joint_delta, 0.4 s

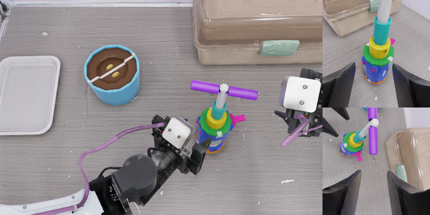R joints 10 65 81 -59 -39 -64, 265 -176 323, 46 72 -52, 85 -19 49, 45. L joints -60 85 33 46 -21 -4, 263 -32 173, 78 -63 -9, -62 -78 5, 63. Camera 0 8 856, 42 4 -90, 2 -100 -4

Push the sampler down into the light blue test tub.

R500503516488475493501 L505568549507528530501
